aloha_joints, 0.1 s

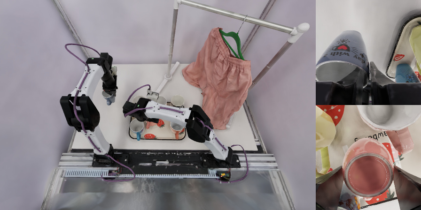R joints 67 131 115 -73 38 85, 243 81 96, 57 -20 -80, -31 -95 2, 76. L joints -1 107 100 -73 -3 -6, 354 304 165, 16 5 -99, 8 -100 -3, 9. Camera -112 16 856, 49 3 -87, 1 -100 -3
[-0.026, 1.872, 1.737, -1.274, -0.060, -0.102, 0.11, 1.164, 2.279, 2.015, -1.269, 0.662, 1.481, 0.92]

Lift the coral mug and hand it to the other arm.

[-0.025, 1.901, 1.579, -1.122, -0.057, -0.083, 0.00, 1.164, 2.279, 2.015, -1.269, 0.662, 1.481, 0.42]
